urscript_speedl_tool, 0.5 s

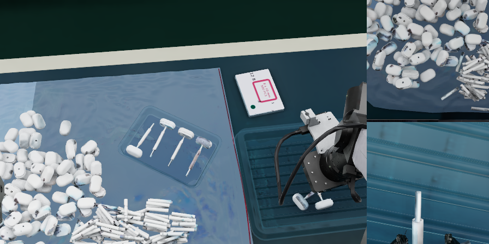R 246 770 340, -7 97 22, 95 0 30, 21. L -260 493 196, -4 90 44, 100 -1 9, 94. Camera 805, 0 86 51, 100 0 0

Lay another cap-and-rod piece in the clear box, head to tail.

speedl(in_tool([-0.001, 0.000, 0.001, 0.00, 0.00, 0.00]), a=5) # right
rq_move(196) # right
speedl(in_tool([0.000, 0.000, 0.000, 0.00, 0.00, 0.00]), a=5) # left
rq_move(0) # left
